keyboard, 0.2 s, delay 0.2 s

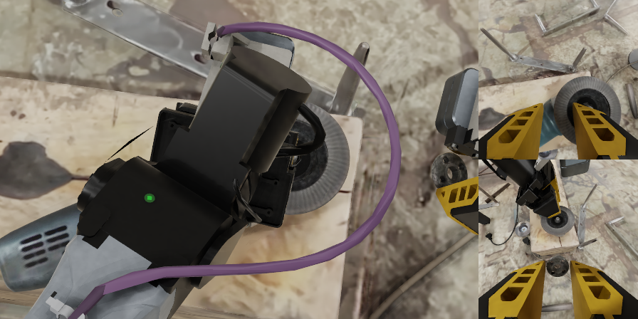R 151 797 236, -70 69 19, 28 2 96, 29. L -7 852 278, 14 84 53, 97 0 -26, 37. Camera 1091, -1 96 29, 100 1 0

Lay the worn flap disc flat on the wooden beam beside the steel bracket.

R> x29 L> x1
